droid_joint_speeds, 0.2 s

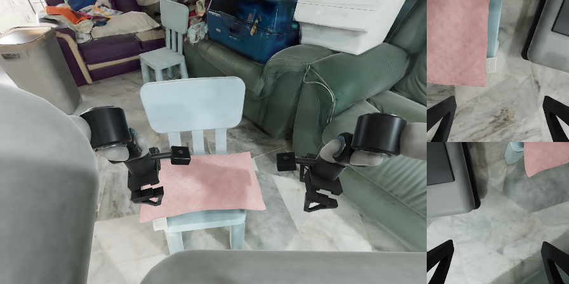R joints -46 73 -64 -137 11 57 -47, 363 -173 533, -2 15 -99, 98 -18 -5, 89. L joints -47 80 -64 -137 15 54 -43, 367 213 548, 4 -13 -99, -97 -26 -1, 89. Torso joints 280. Base. Camera 61 58 1005, 72 1 -69, 2 -100 0

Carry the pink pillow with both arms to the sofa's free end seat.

[0.08, -0.07, 0.17, 0.35, 0.82, -0.17, 0.52, 0.01, 0.01, 0.15, -0.03, 0.40, 0.92, -0.46, 0.56, 0.01, 0.000, 0.000, 0.000, 0.00]
